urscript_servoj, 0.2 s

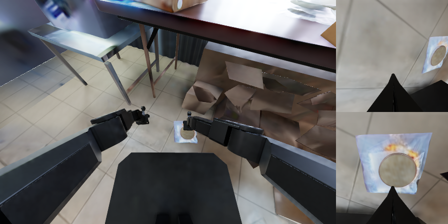R joints -33 10 78 -39 -78 -26 37, 505 -134 -628, 6 4 -100, 0 -100 -4, 0. L joints 39 -7 -72 1 87 -22 -41, 548 190 -617, 4 -37 -93, 0 -93 37, 0. Torso joints 275. Base. Camera 219 23 135, 50 1 -87, 1 -100 0
servoj([-0.5729, 0.1760, 1.3621, -0.6722, -1.3696, -0.4485, 0.6472]) # right
rq_move(255) # right
servoj([0.6822, -0.1178, -1.2644, 0.0200, 1.5156, -0.3843, -0.7124]) # left
rq_move(255) # left
set_torso([0.275])
set_base([0.000, 0.000, 0.0000])

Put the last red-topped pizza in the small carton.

servoj([-0.5729, 0.1775, 1.3621, -0.6793, -1.3694, -0.4510, 0.6472]) # right
servoj([0.6887, -0.1178, -1.2640, 0.0199, 1.5159, -0.3854, -0.7124]) # left
set_torso([0.278])
set_base([0.000, 0.000, 0.0002])
